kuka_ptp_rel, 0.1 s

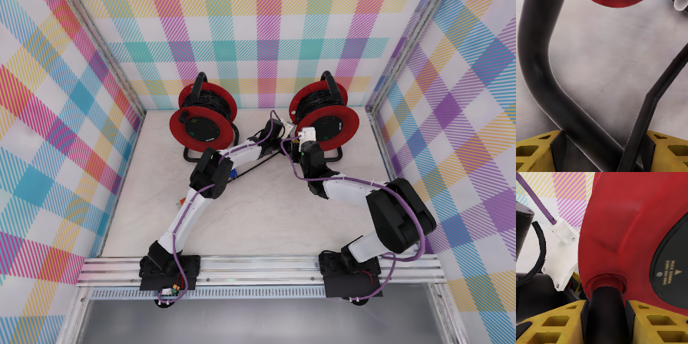R joints 28 88 39 29 23 5, 413 -162 160, 95 5 -32, 8 -99 7, 27. L joints -38 151 119 -5 11 -4, 515 -141 21, 49 -63 -60, -69 -70 17, 50. Camera -124 -1 858, 50 0 -86, -1 -100 -1

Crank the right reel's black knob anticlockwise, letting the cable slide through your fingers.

R: PTP_REL {A1 -0.45, A2 1.28, A3 -1.26, A4 2.70, A5 -0.33, A6 -0.05}
R: GRIP(13.4)
L: PTP_REL {A1 0.01, A2 0.02, A3 0.00, A4 -0.01, A5 0.04, A6 0.06}
